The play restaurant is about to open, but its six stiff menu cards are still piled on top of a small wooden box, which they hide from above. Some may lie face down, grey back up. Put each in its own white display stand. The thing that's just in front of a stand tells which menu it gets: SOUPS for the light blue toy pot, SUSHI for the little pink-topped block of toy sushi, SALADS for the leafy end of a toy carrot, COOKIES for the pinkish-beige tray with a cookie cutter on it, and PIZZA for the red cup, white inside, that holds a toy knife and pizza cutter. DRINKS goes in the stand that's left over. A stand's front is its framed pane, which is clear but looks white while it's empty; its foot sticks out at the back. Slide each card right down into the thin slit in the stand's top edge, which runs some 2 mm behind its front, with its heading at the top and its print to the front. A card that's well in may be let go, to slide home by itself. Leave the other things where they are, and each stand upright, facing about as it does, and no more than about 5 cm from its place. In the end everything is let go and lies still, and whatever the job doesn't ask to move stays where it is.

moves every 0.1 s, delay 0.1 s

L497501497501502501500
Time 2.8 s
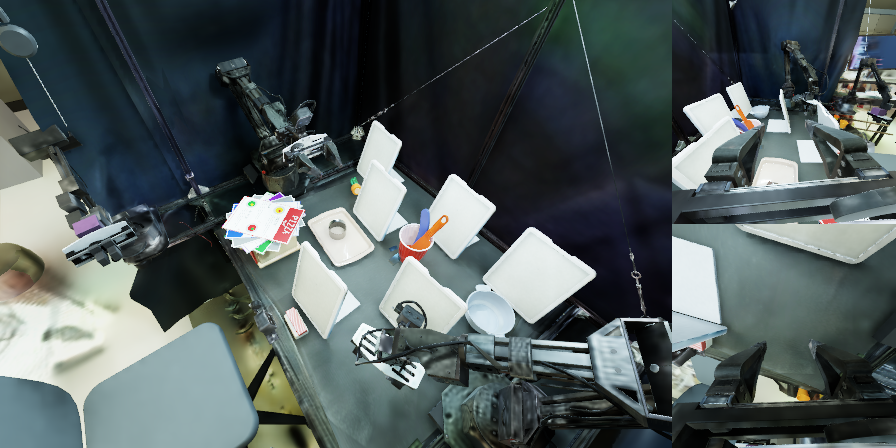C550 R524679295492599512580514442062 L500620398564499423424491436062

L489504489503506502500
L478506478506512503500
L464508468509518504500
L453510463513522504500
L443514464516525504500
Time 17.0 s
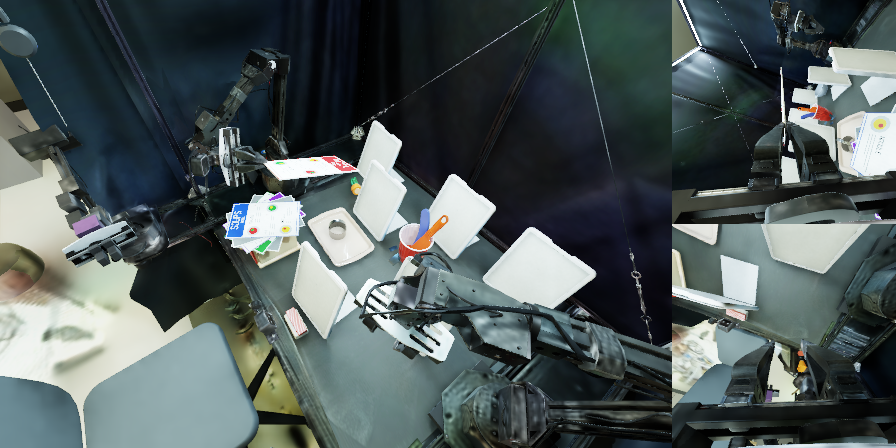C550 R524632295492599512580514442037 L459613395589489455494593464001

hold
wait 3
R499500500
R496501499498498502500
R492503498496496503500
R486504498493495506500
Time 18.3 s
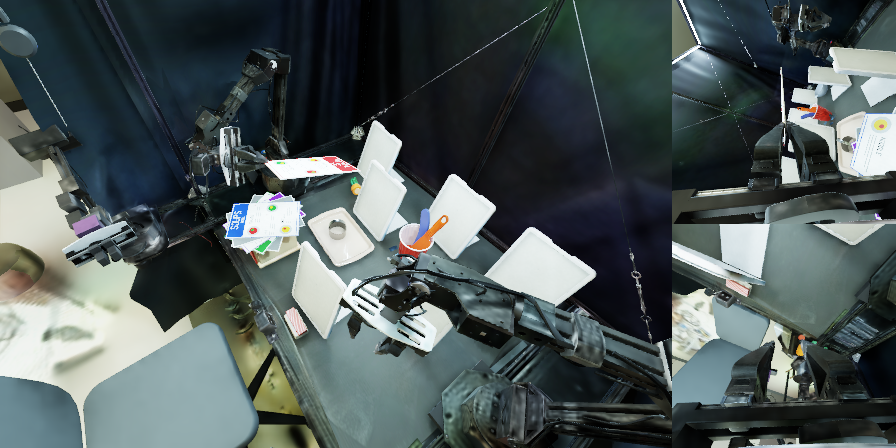C550 R514633293475597495585520452037 L459613395589489455493593463001

R462491516491496524500
R461487524494499526500
R461483532496501528500
R463479542499504529500
R468476553502508529500
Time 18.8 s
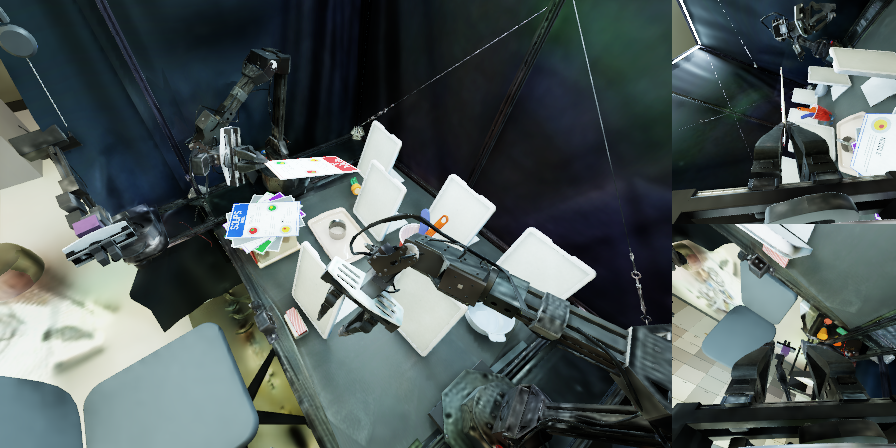C550 R497629301442580484576546455037 L459613395589489455493593463001

R475474562505512529500
R483472570507515528500
R493474577509518525500
R503475582510521522500
R513477584511523520500
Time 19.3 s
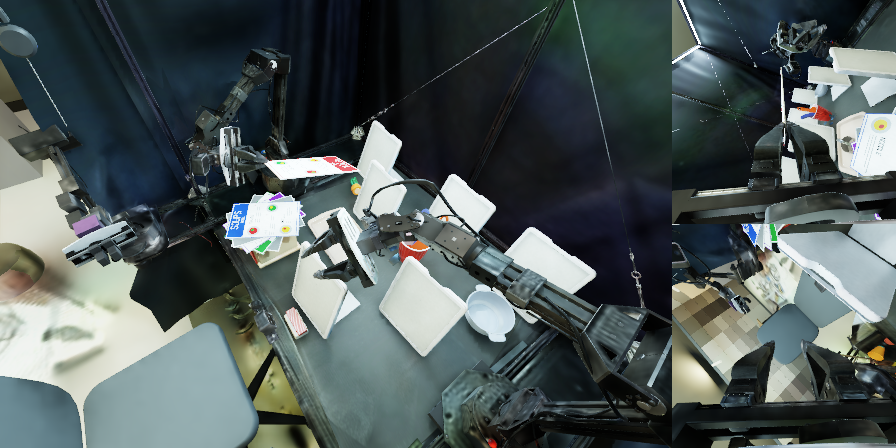C550 R488620329414551503543576451037 L459613395589489455493593463001

R522480583511524517500
R529484580510524513500
R536488575509524510500
R539491567508523508500
R540493559507522506500
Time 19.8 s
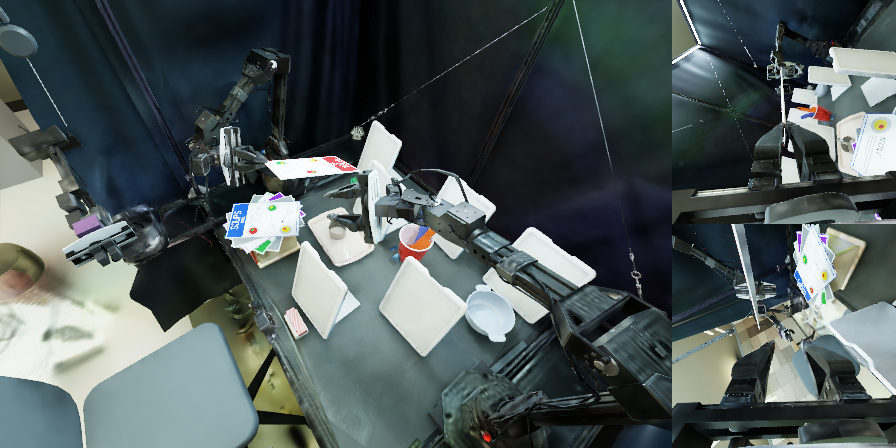C550 R497614363413529540511590457037 L459613395589489455493593463001

R538495549506519504500
R533497540505516503500
R526498529503512502500
R518497518502508501500
R511497510501504501500
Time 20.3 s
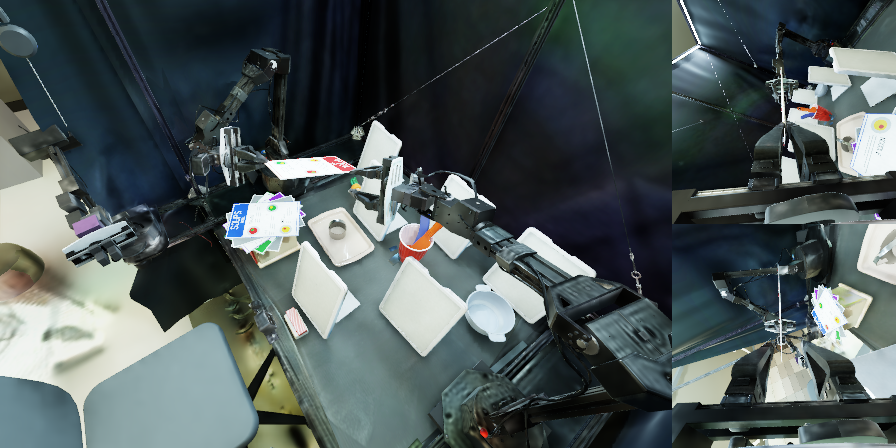C550 R510613381424523561497592462037 L459613395589489455493593463001

R506496505
R504496503
R504496502
R504496502
R504496502
R503496502
R502497501
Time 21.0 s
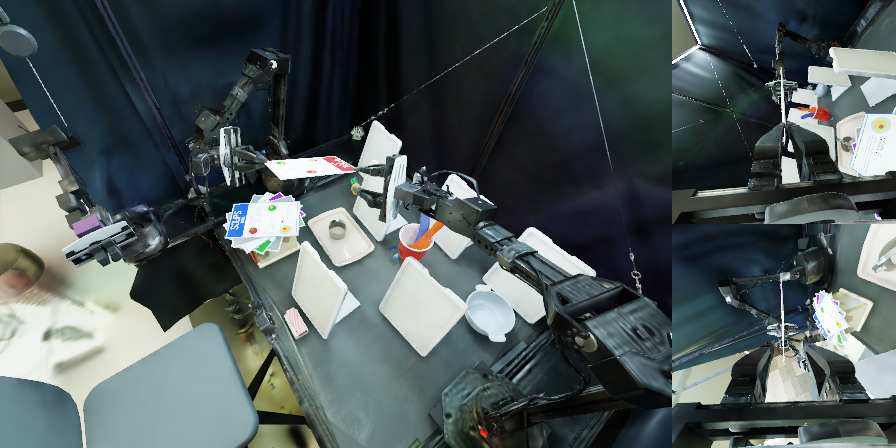C550 R512613383426522563495593462037 L459613395589489455493593463001

R501497500
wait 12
R490501510
R471506528
R463513534499500501500
R469512519
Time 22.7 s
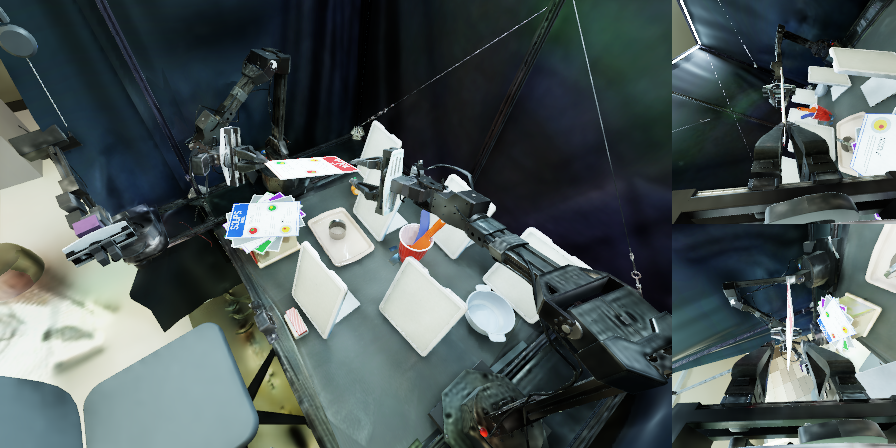C550 R509612389426520565495593464037 L459613395589489455493593463001

R484508506
R493504501
R496505501
R496505500
R496503499
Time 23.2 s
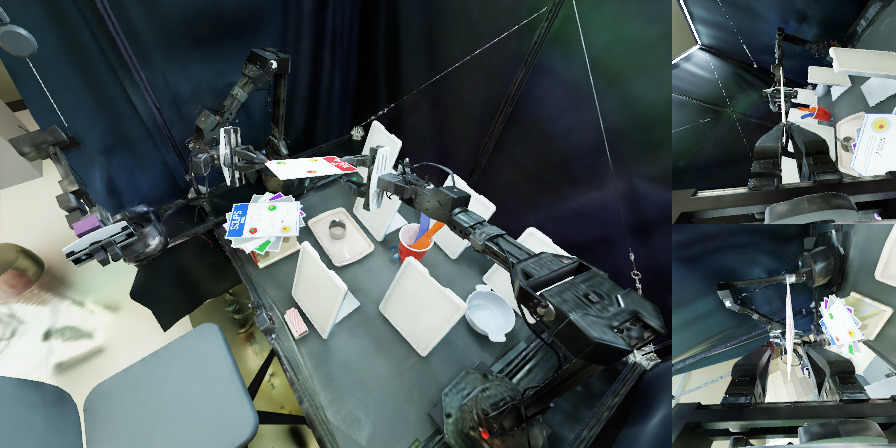C550 R504614393426520564494593464037 L459613395589489455493593463001

R497502499
R497502499
hold
hold
hold
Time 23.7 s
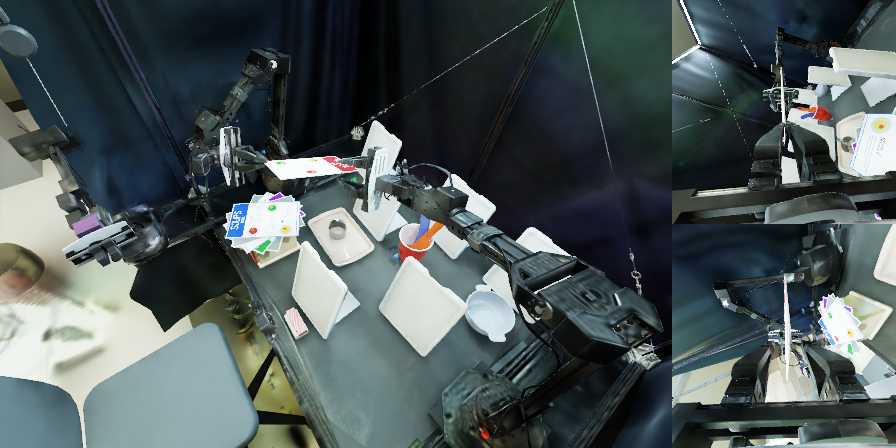C550 R503615393426521564494593463037 L459613395589489455493593463001

hold
R501499500500500500464
R501499500500500500464
R500500499500500500478
hold
hold
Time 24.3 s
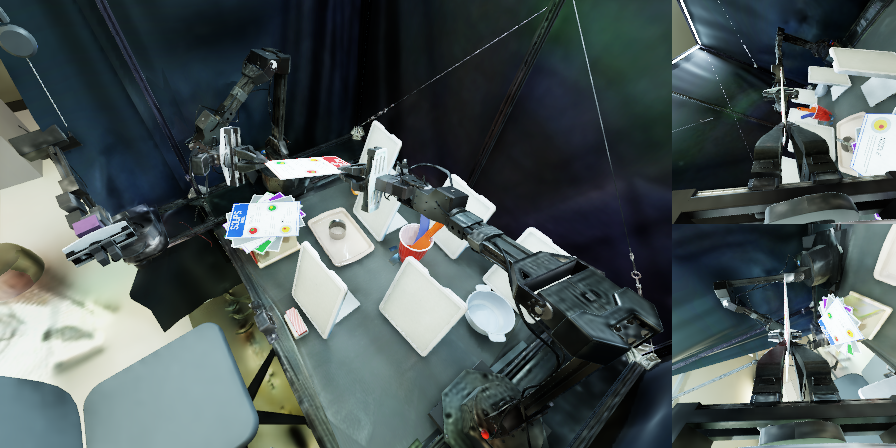C550 R503615393426521564494593463002 L459613395589489455493593463001

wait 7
L500500500500500500540
L500500500500500500540
L500500500500500500534
L500500500500500500514
hold
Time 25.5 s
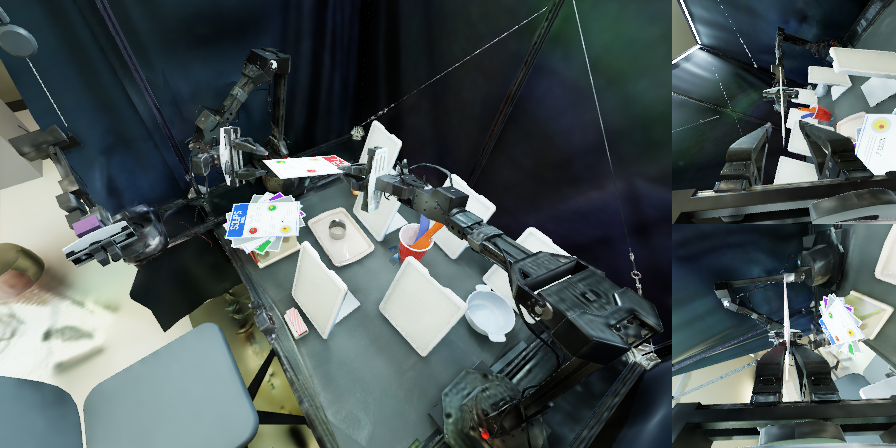C550 R503615393426520564494593463002 L459613395589489455493593463045

hold
hold
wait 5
L495500502500500500483
L491501504500500500483
L484502507500500500490
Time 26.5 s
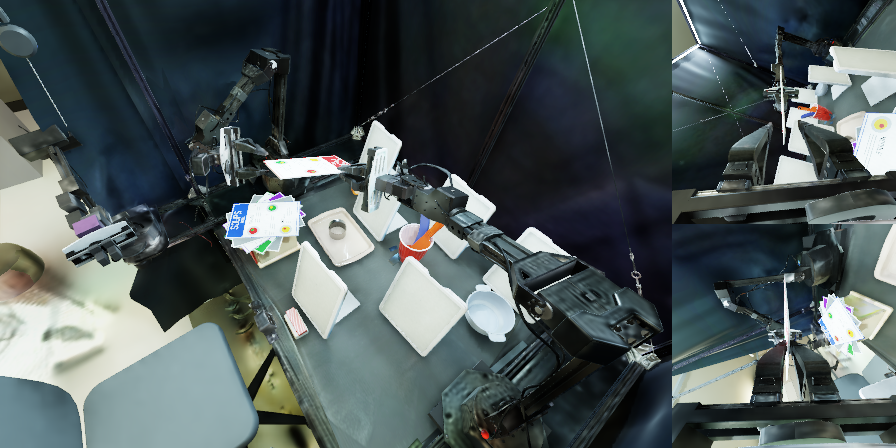C550 R503615393426521564494593463002 L459613395589489456493593463034

L479502509
L471503513
L465504516
L471503514
L471509511504498501500
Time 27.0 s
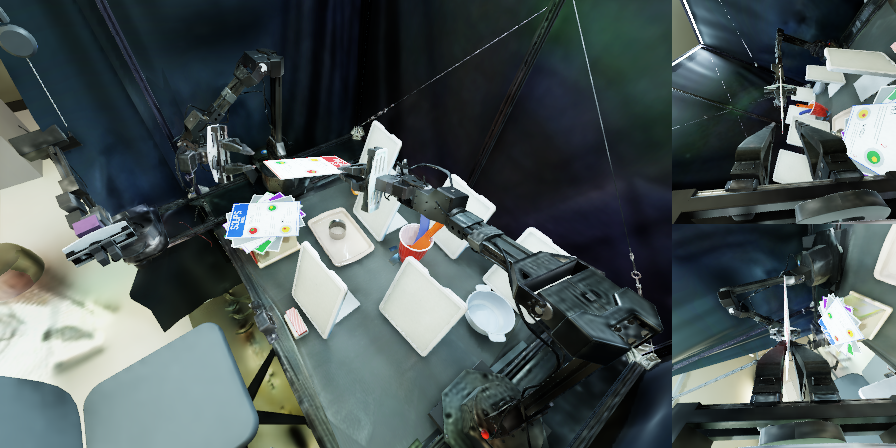C550 R503615393426521564494593463002 L448614400589489455493593463028

L469516510507496503500
L467519509508496504500
L471526507510495503500
L476532505512493502500
L482530503511493501500
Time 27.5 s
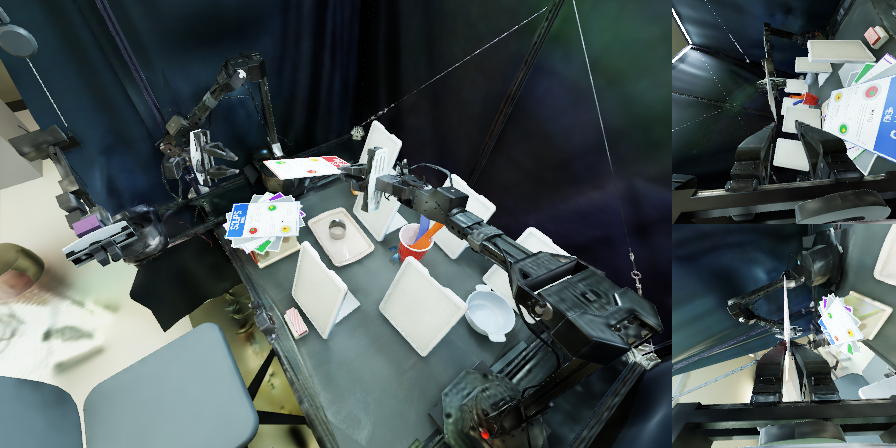C550 R503615393426521564494593463002 L435623404592497460491596474028

L484531504513491499500
L484534506515490496500
L481534507515489494500
L481529507513490494500
L484522506510491495500
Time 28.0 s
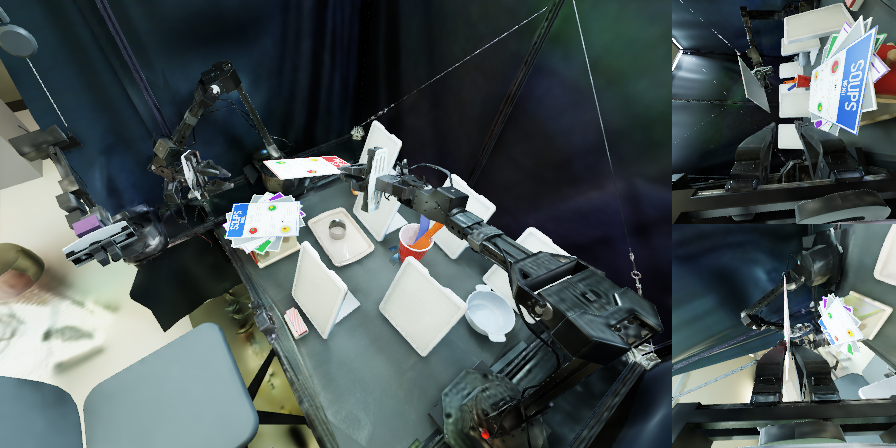C550 R503615393426521564494593463002 L427638406596499472499600493028

L486516504506495497500
L488512503503497499500
L490510502
L491507502
L492505503500500501500
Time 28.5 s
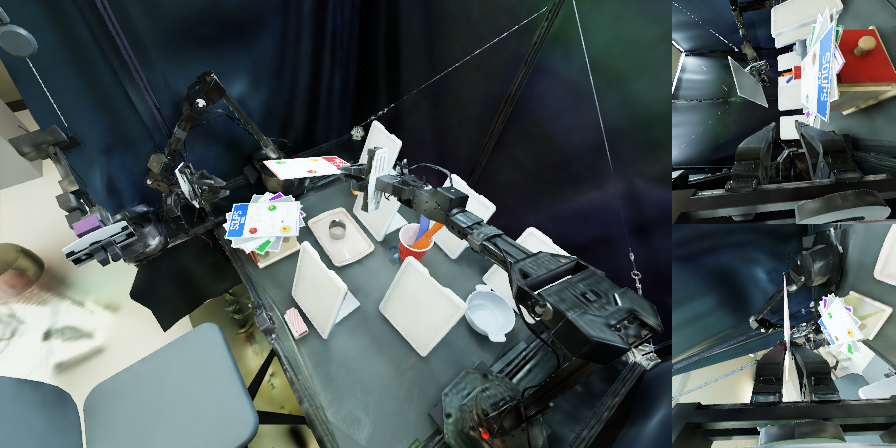C550 R503615393426521564494593463002 L422645407598498478502600501028

L493505502
L493504502
L494505502499500502500
L494504502
L495502502
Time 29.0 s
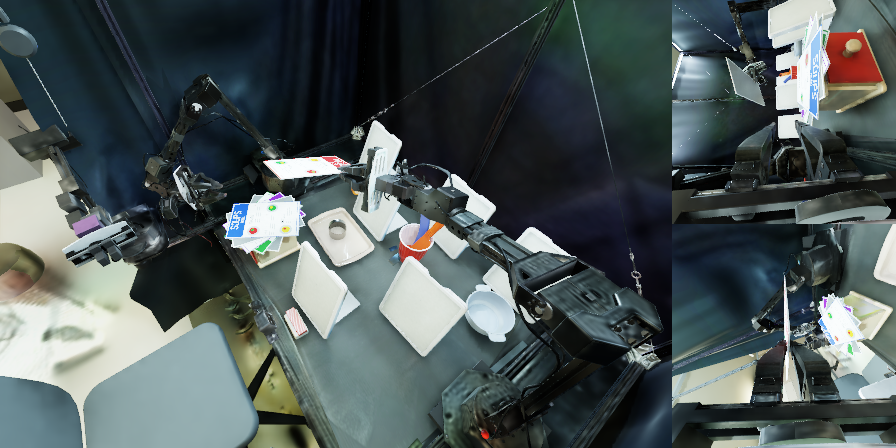C550 R503615393426521564494593463002 L419648407598499478501600500028

L497500502
L499499502
L500498502
L500498502
L499498501
L500498501
L500498501
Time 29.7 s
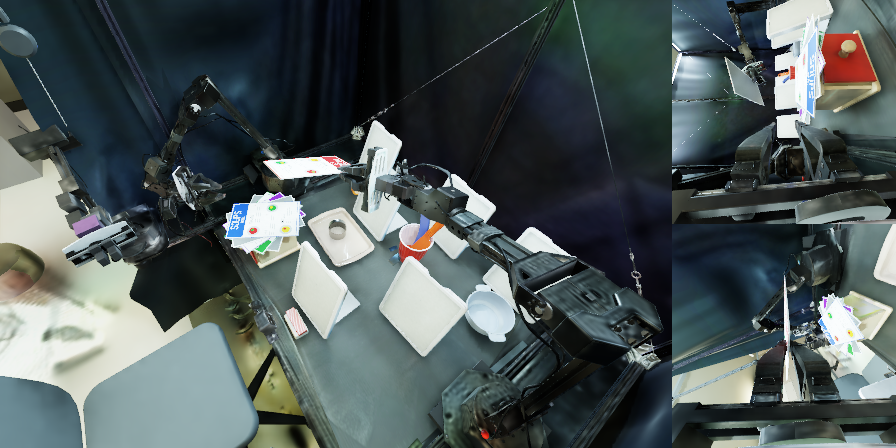C550 R503615393426521564494593463002 L418649407598499478501600500028

hold
hold
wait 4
R503496503502499499500
R514487511509498495500
R532473522518498490500
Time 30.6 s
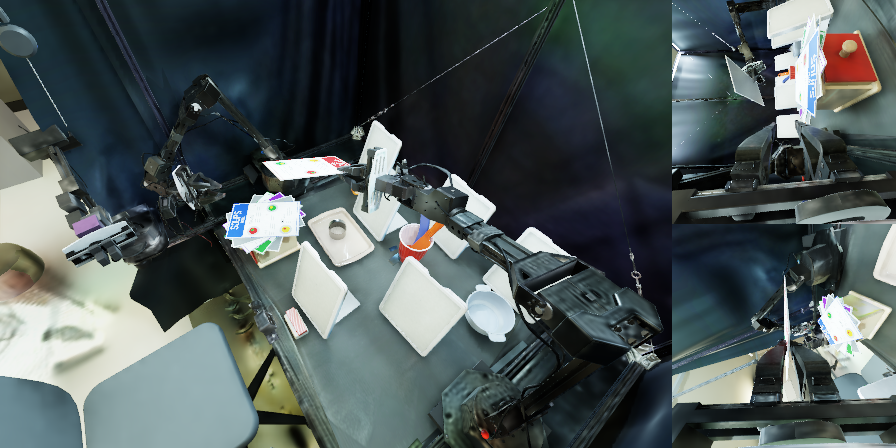C550 R503615392425521563496593464002 L418648408598499478500600500028

R554461533528497484500
R575455537535497477500
R590456535538496470500
R603461529538497463500
R614467520537497458500
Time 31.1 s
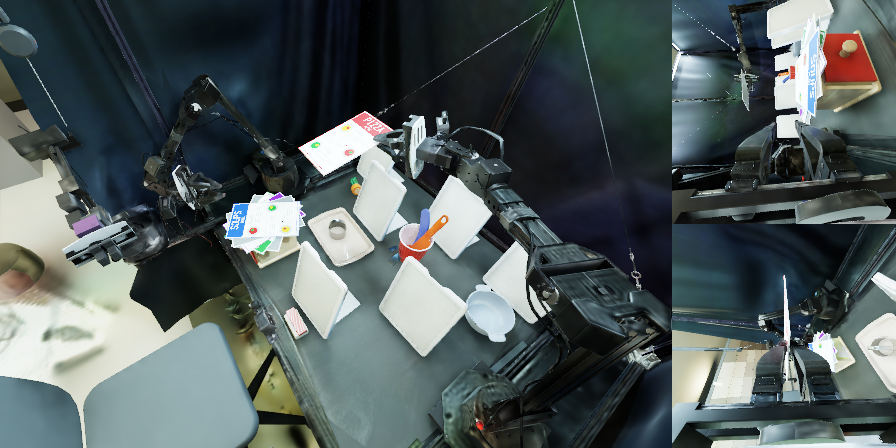C550 R529598404425515565528595511002 L418648408598499478501600500028

R621474509533498454500
R624482498526499453500
R622488489520500454500
R612493481514501458500
R597497477508502464500
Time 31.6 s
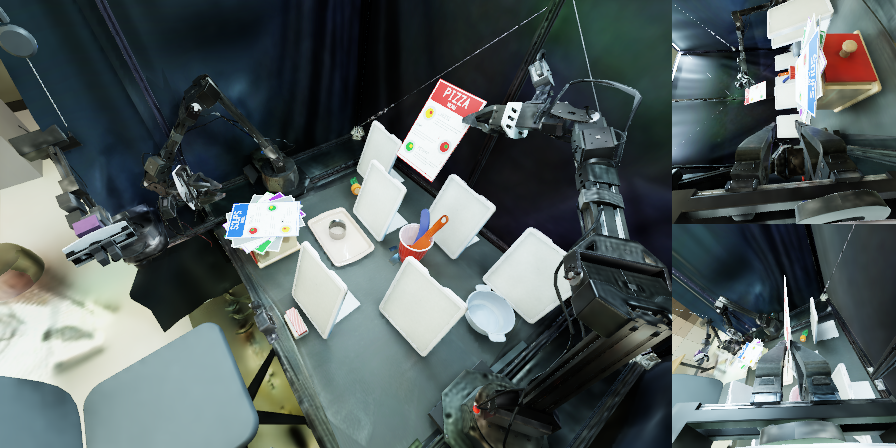C550 R581587404438533571577542548002 L418648408598499478501600500028

R577498478504502473500
R550499486502501483500
R525500495500501493500
R510500500
R505500503
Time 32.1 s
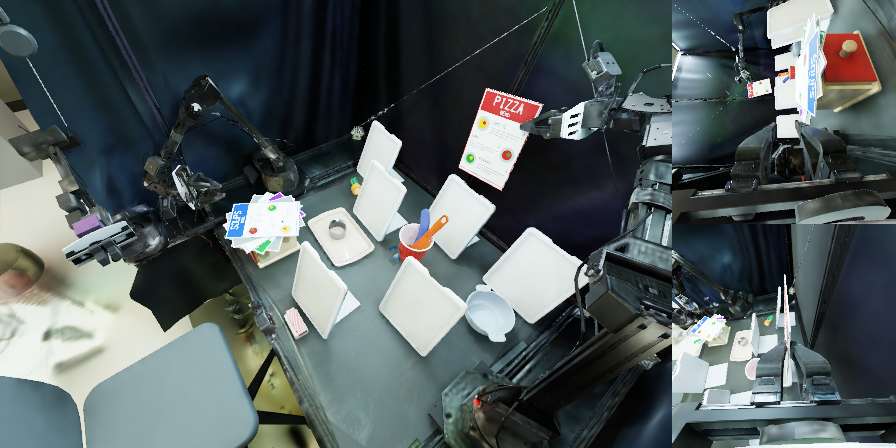C550 R605586397451547574586513549002 L418648408598499478501600500028

R505501503
R505500503
R505500503
R504500503
R503500502
R502500500
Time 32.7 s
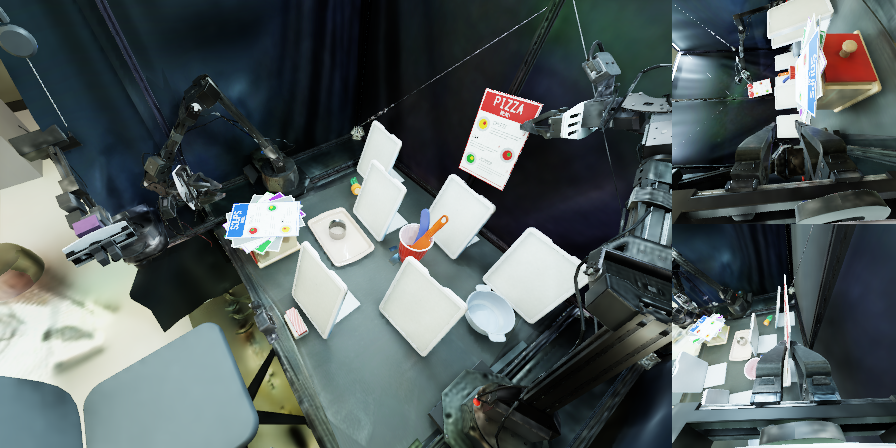C550 R606586397451547574586513549002 L418648408598499478501600500028

R502500500
hold
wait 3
R500506500 L501505500
R500512499 L501509500
R501516499 L501513500
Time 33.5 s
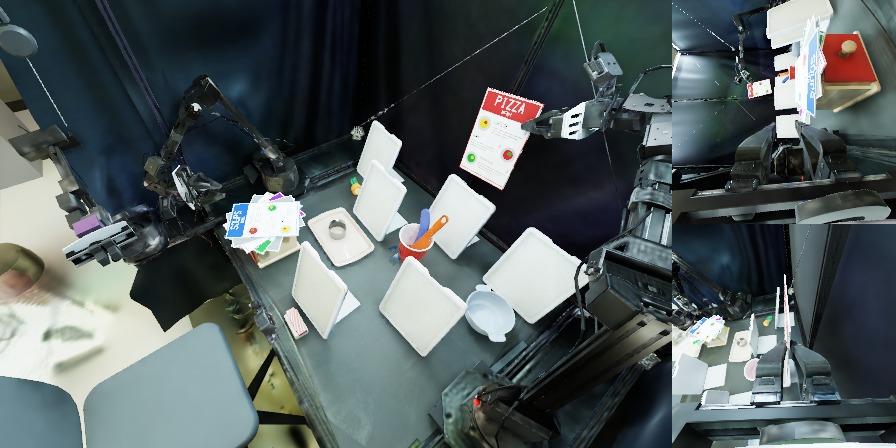C550 R606587398452547574587513548002 L418649407598500478500600499028

R501516497501500500500 L502514500
R500509497 L501511500
R499504497 L502513500
R498502497 L502516500
R498501497 L503518501
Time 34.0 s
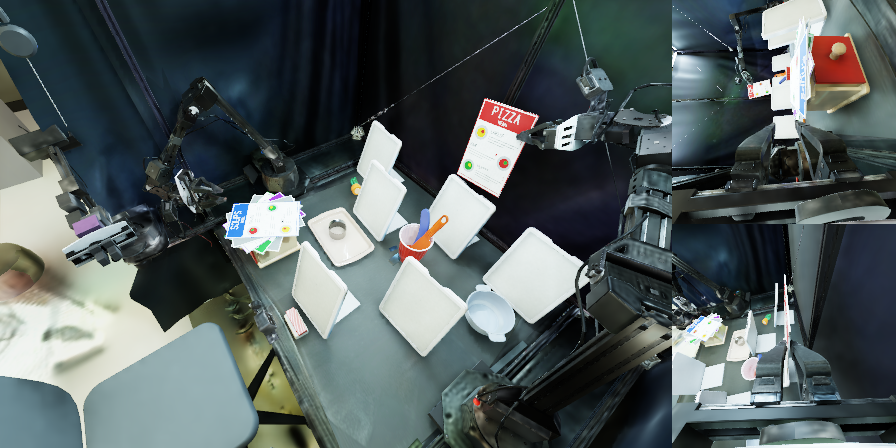C550 R607593398451546574587514548002 L418653407597501477499600499028

R498500497 L503514501
R498499497 L504513500
R498498497 L505513500
R498498497 L507513500
R498498497 L507511501
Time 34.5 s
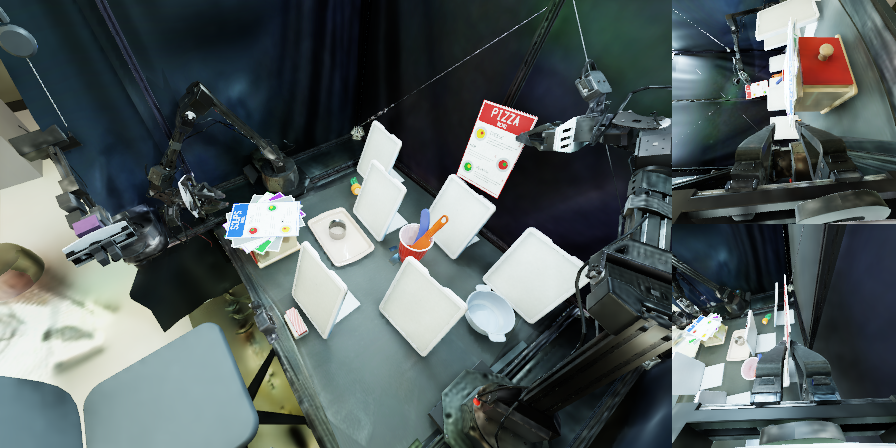C550 R607594397451546574587514548002 L418659407597501477498600499028

R498498498 L509509500
L511507500
L512506499
L511505500
L510504499
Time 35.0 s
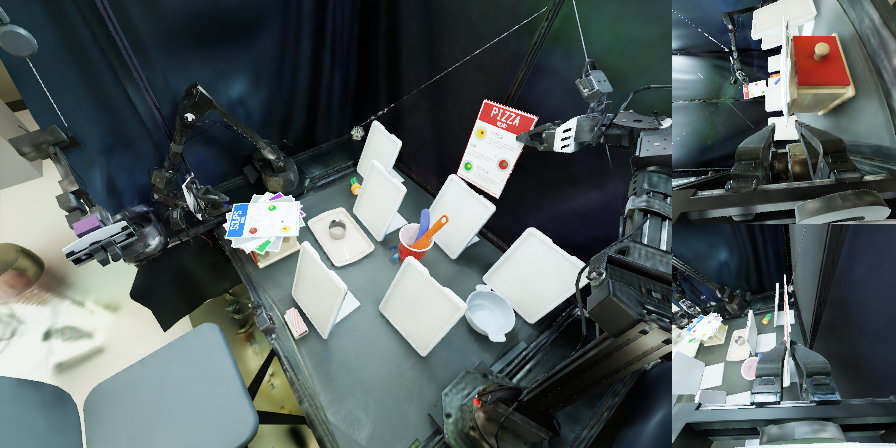C550 R607593397451546574587513548002 L420661407597501477498600499028

L510502500
L510502499
L510501499
L509501499
L509500500
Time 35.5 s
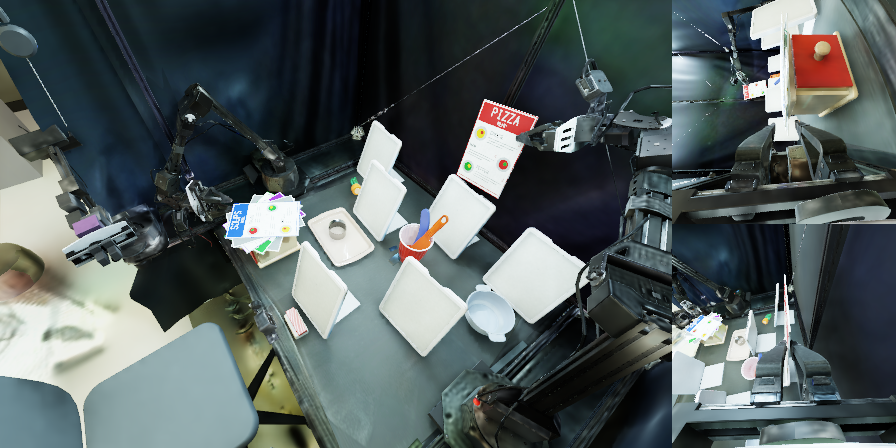C550 R607593397452546574587513548002 L422662406597501477499600499028

L509500500
L509499500
L509499500
L509499500
L510500500
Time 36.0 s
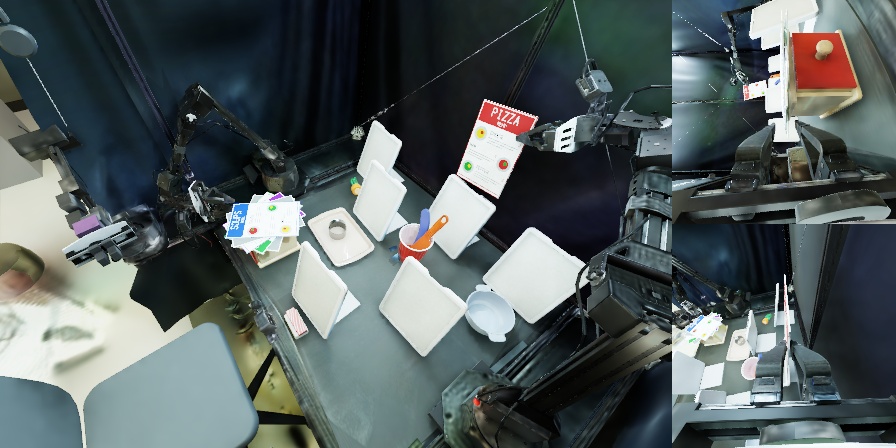C550 R607593397452546574587513548002 L424662406597500477500600500028

L509500499
L508499500
L506499500
L505500500
L505500501
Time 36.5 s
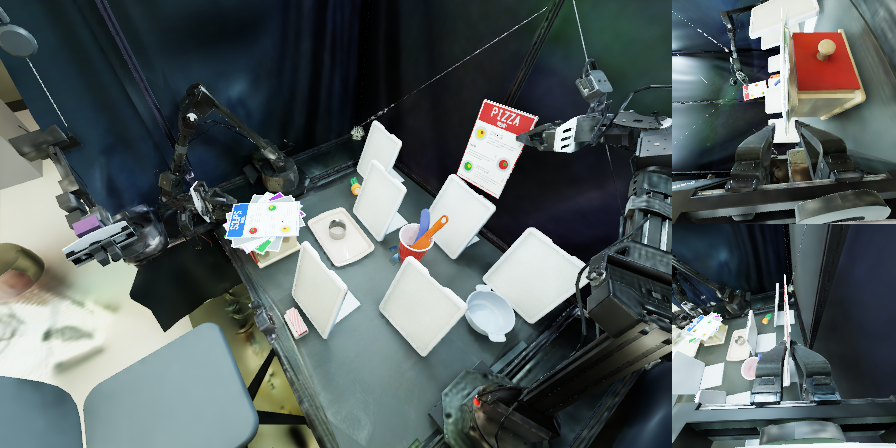C550 R607593397452546574587513548002 L426662405597500477500600500028

L505500501
L505499501
L503499500
L502499500
hold
hold
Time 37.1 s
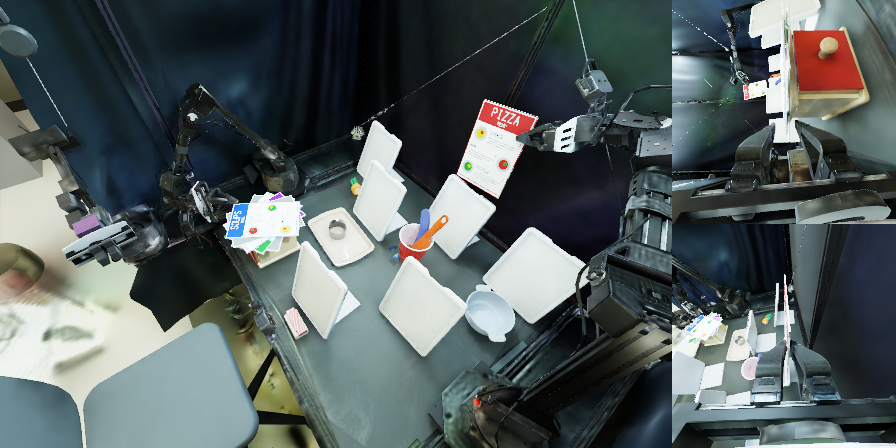C550 R607593397452546574587513548002 L427662405598500478500600500028

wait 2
R500502500
R500502500
R500503500
R499503500
R499502500
hold
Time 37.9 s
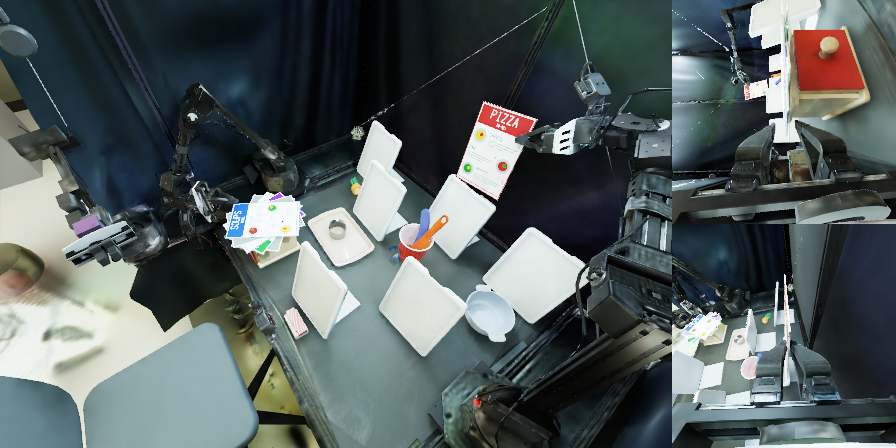C550 R607595397452546574587513548002 L427662405598500478500600500028

R499501500
hold
R498502500
R498503500
R497503500
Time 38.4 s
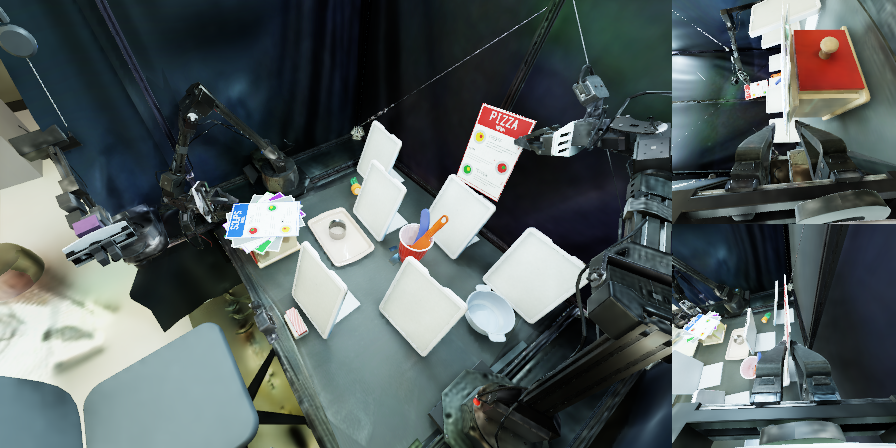C550 R607596397452546574587513548002 L427662405598500478500600500028

R497503500
R498502500
R498502500
R498500500
R498500501
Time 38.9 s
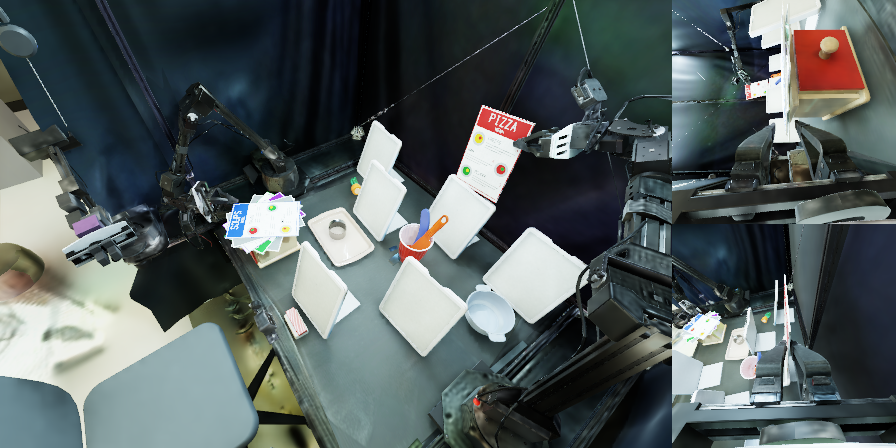C550 R606597396452546574587514548002 L427662405598500478500600500028

R498500501
R498500501
R498500501
R498500500
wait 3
R502504498502500502500 L500500500501500500472
R504509496504500505500 L500500500501500501472
R508511495505501508500 L500500500501500500485
R512513493504503509500
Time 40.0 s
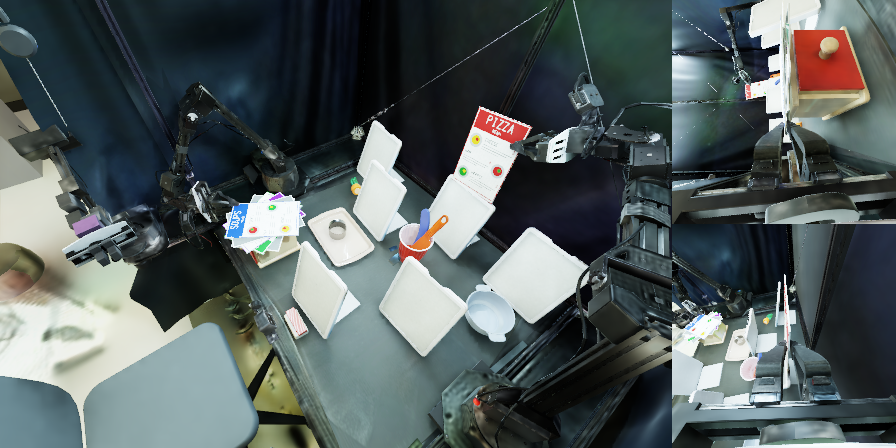C550 R605599396449542575586514550002 L427662405598500478500600500002

R510508495503503507500
R508510495502502506500
R507512496502501506500
R507511496501501505500
R505512497500501504500
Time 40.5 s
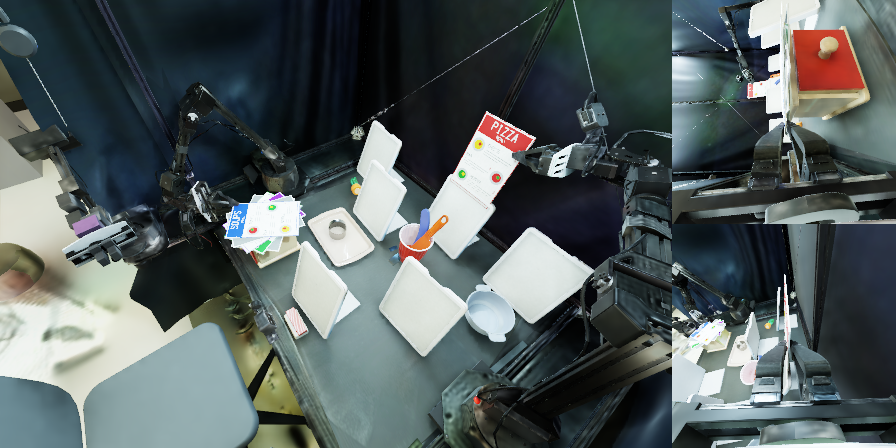C550 R608604394448534578585519549002 L427662405598500478500600500002

R503515498499501503500
R502517499499501503500
R502519499498501503500
R502517499498500503500
R501519499498500502500
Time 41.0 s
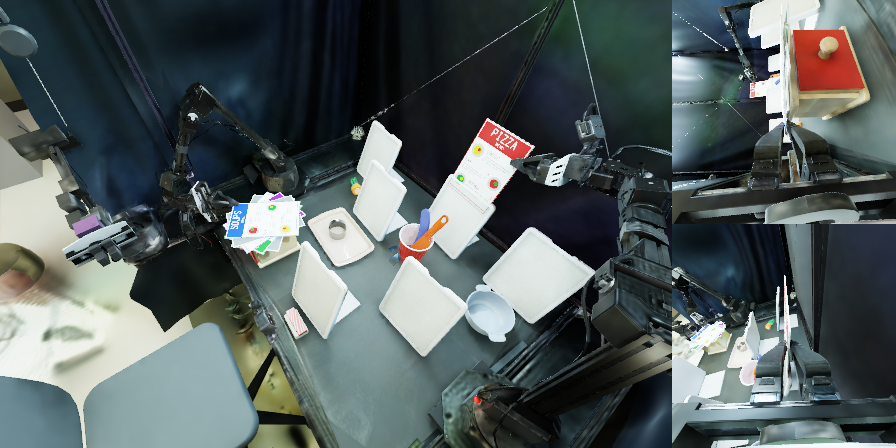C550 R609608393448532579585522547002 L427662405598500478500600501002

R499524499497500502500
R498526499497500502500
R497527499497499502500
R497525500498499502500
R496526500497499502500
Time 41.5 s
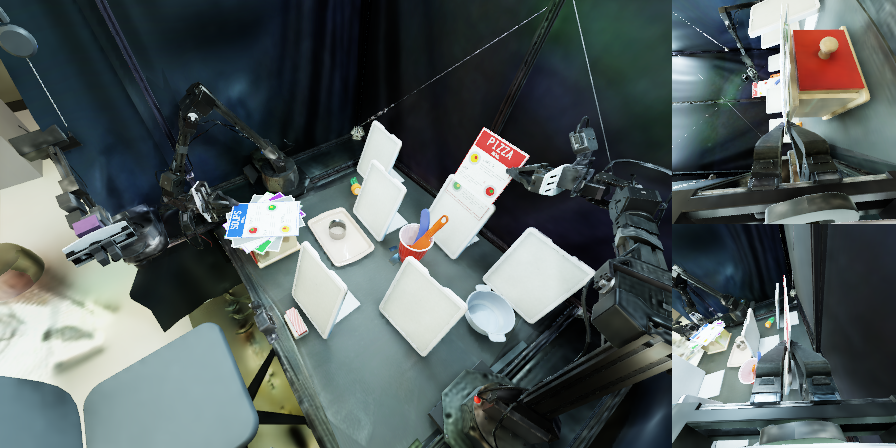C550 R608614392448531579585524547002 L427662405598500478500600501002

R497521500497499502500
R497520500
R497521500
R496522500
R496523499
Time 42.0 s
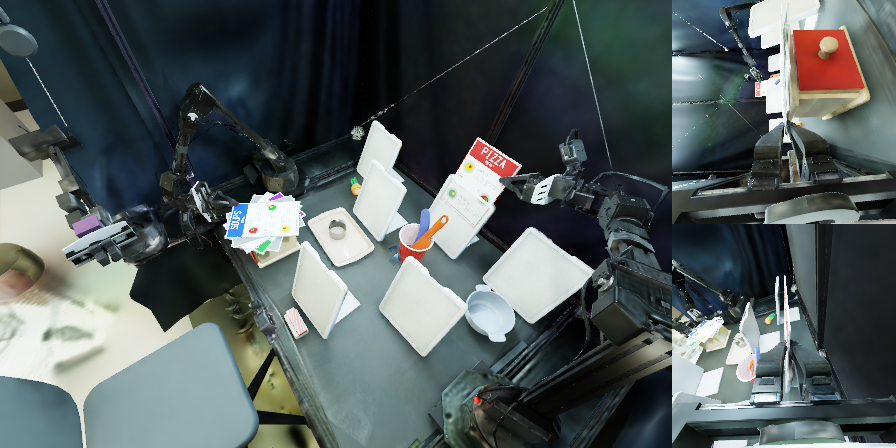C550 R607621392447532578585525547002 L427662405598500478500600501001

R496523499
R496521499
R496521499
R497520499
R497516500499499501536
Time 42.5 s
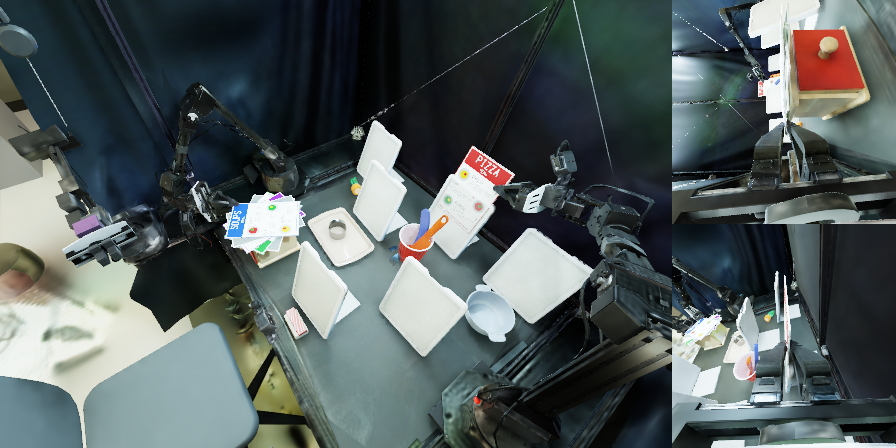C550 R605627391447532579585525547002 L427662405598500478500600501001

R498511501499499501536
R500507501499500501525
R500507500498500501506
R500506500
R499506500
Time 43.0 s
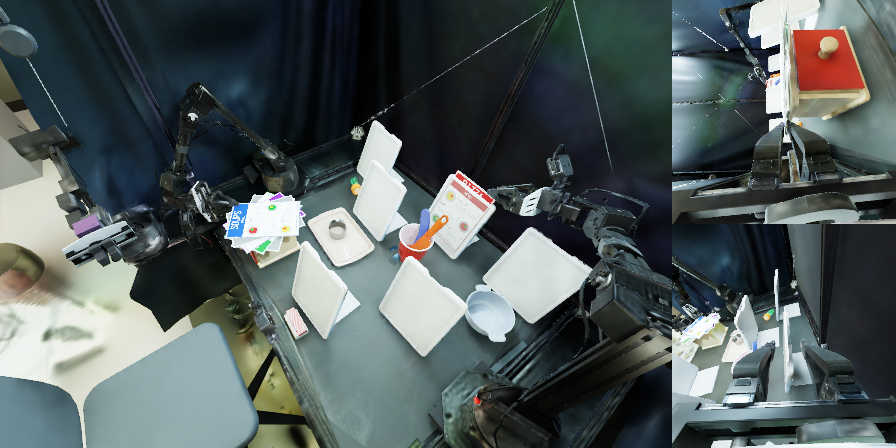C550 R605629391447532579585525547035 L427662405598500478500600501001

R499505501
R500503500
R500502500
R503496498 L500498500
R505490497 L500496500
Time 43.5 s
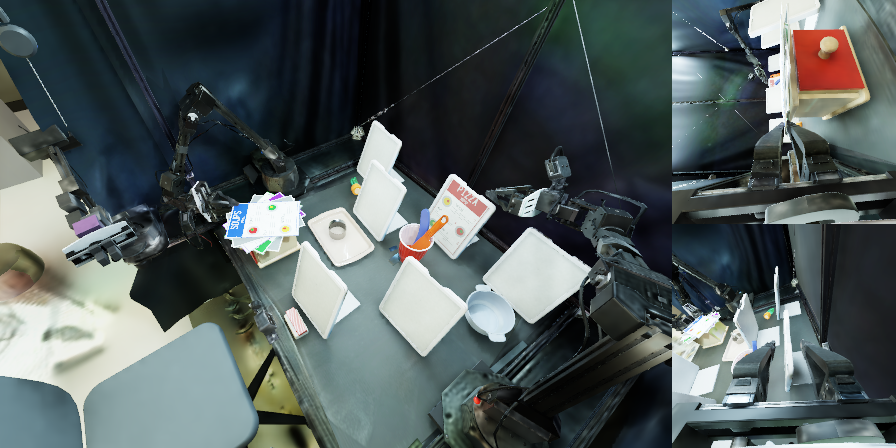C550 R605631391446532578584526547035 L427662405598500478500600501001

R508484496 L500494500
R509483498 L500494500
R515472496503501498500 L500485500
R519461494503501498500 L500475500
R522454493503502498500 L500466500
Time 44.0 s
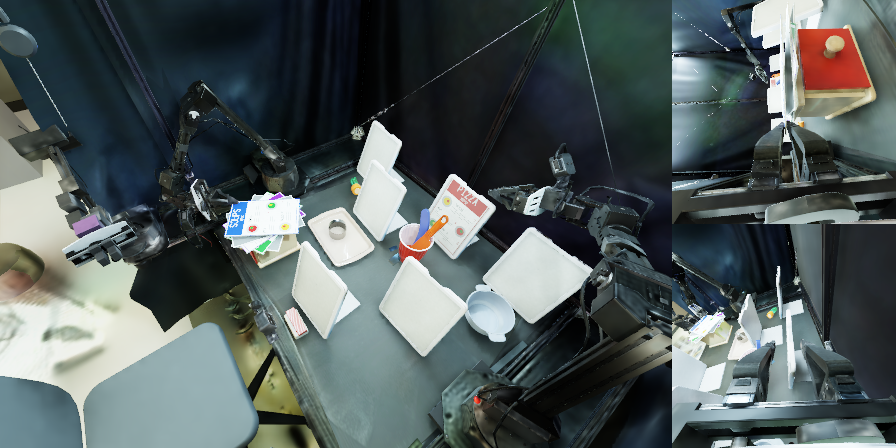C550 R606626389444533576583529548035 L427657405598500478501600501001

R522454494503502498500 L501464500
R515467496503501497500 L501476500
R509479498503501497500 L500488500
R506487499502501498500 L500496499
R505489499502501498500 L500498499
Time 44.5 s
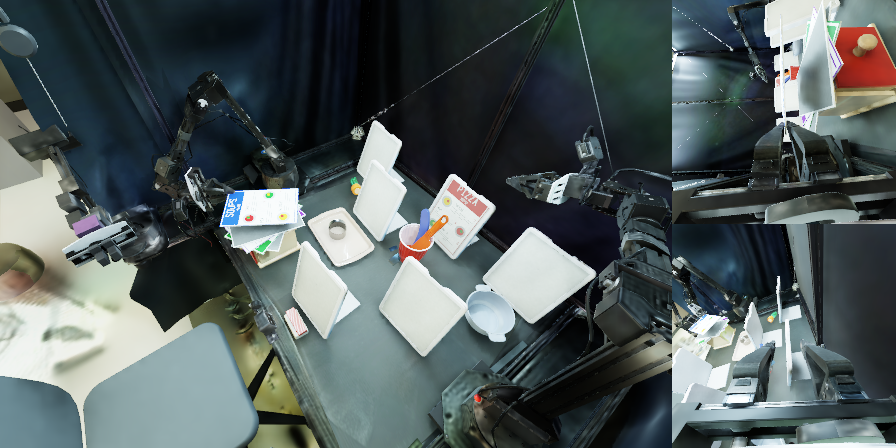C550 R611617388445533577583529547035 L427649405598500478501600501001

R505489500503501498500
R505489500503501498500
R505490499
R503494499
R501497500
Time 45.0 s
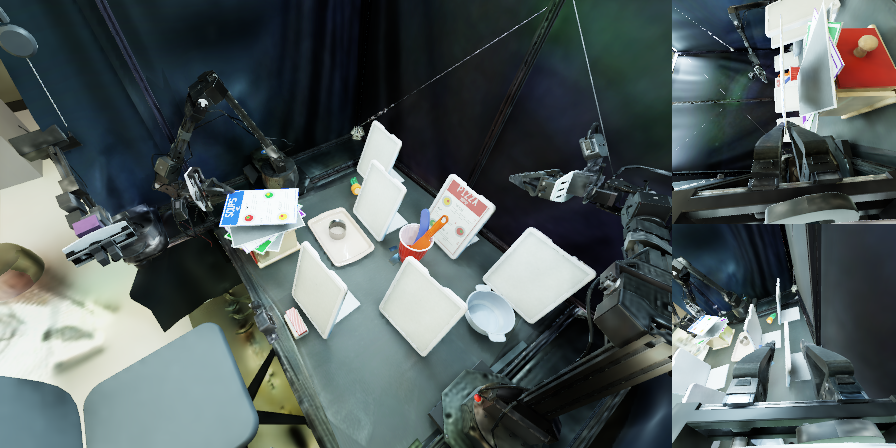C550 R612615388446532578584527547035 L427648405598500478500600501001

hold
hold
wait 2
L501487500
L502474499
L515468487497500503499
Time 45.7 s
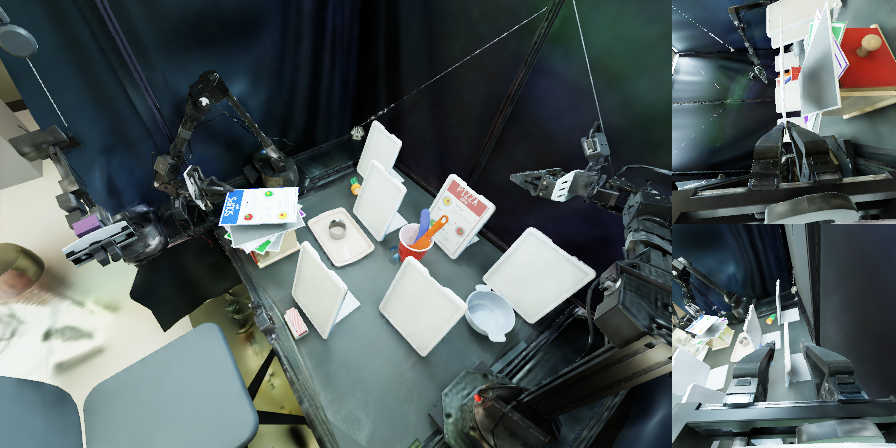C550 R612614388446532578584526547035 L427646405597500478501600501001

L528469474495500505499
L536476470495500504499
L536483471495501503499
L533488473495502503499
L532490473495503503499
